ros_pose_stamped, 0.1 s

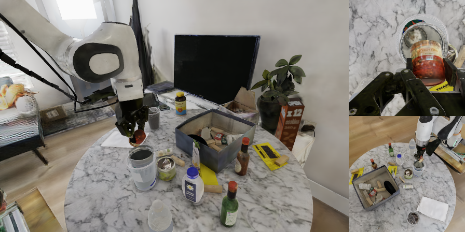R 435 15 244, 0 3 -100, 97 22 1, 45. Camera 159 -412 578, 66 59 -48, 64 -77 -6
pose: {position: {x: 0.4355, y: 0.0150, z: 0.2442}, orientation: {x: -0.623, y: -0.782, z: -0.011, w: 0.009}}
gripper: {position: 0.0448}

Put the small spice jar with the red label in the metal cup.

pose: {position: {x: 0.4425, y: 0.0180, z: 0.2320}, orientation: {x: -0.612, y: -0.791, z: 0.006, w: 0.022}}
gripper: {position: 0.0046}
